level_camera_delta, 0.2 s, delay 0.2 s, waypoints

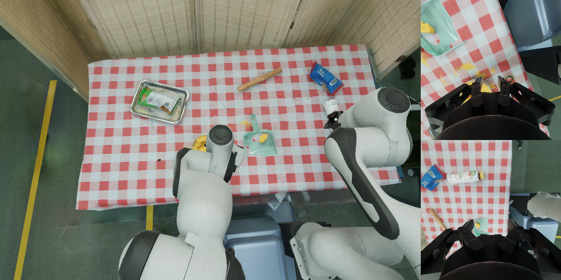R 400 870 260, -1 100 1, 6 1 -100, 85. L 30 1076 230, 0 100 -3, -36 -3 -93, 39. Camera 1175, 0 96 29, 100 0 0

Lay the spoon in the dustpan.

L440500470504498500500
